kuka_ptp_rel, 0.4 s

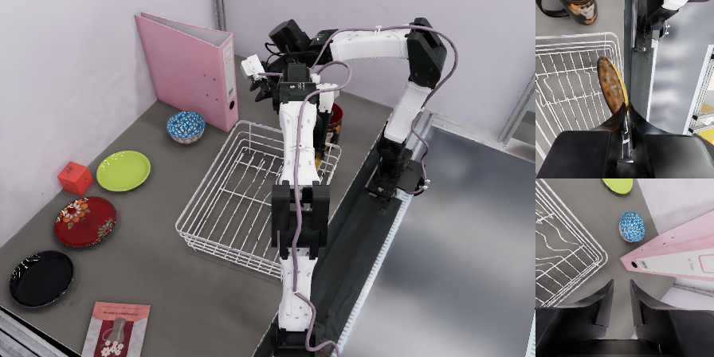R joints 6 82 64 -22 -22 -51, 402 -226 196, 66 45 -61, 75 -50 44, 32. L joints -62 108 113 -71 26 17, 137 -77 240, -22 -54 -81, -96 -1 27, 6. Camera -107 614 1031, 31 -55 -78, -87 -49 0

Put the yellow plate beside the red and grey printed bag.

R: GRIP(31.7)
L: PTP_REL {A1 0.19, A2 -0.10, A3 -0.27, A4 0.21, A5 0.32, A6 0.14}
L: GRIP(0.0)
